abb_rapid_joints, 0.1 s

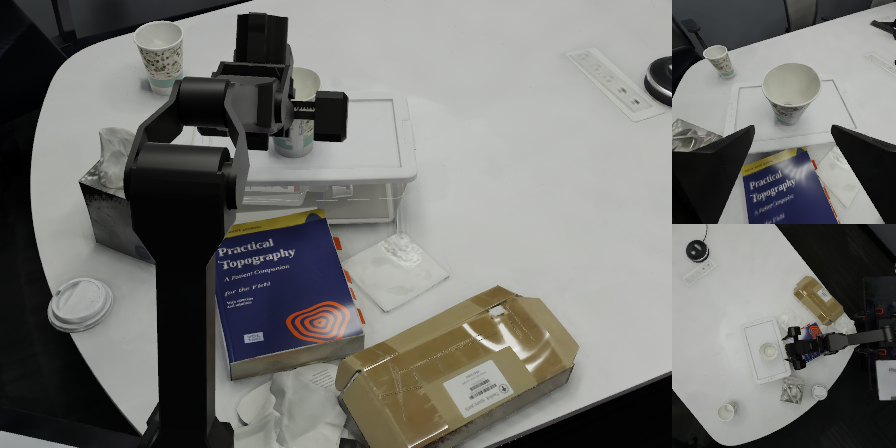R joints 6 120 81 -4 1 -1, 553 59 238, 74 7 -67, 11 -99 2, 86. Camera -247 -179 922, 67 14 -73, 20 -98 0
MoveAbsJ [6.4,119.7,80.9,-3.7,1.0,-0.8], vmax, fine, tool0;
g_MoveTo 86.0;

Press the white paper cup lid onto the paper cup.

MoveAbsJ [6.4,118.1,79.2,-3.4,1.0,-0.7], vmax, fine, tool0;
